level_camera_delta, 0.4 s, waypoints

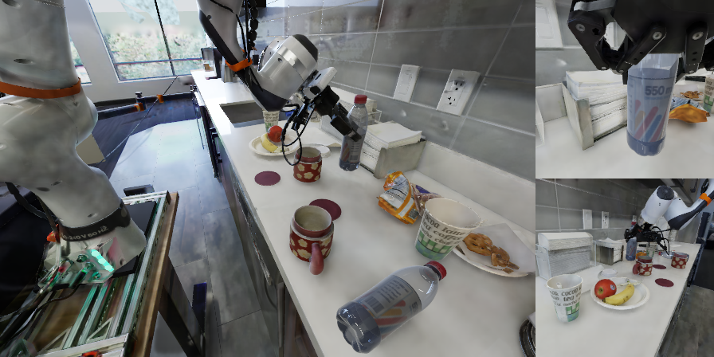R 259 255 606, 72 66 -22, -30 1 -96, 64. Camera 412, -2 56 83, 100 4 0

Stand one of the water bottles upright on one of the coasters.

R499499496499500503460
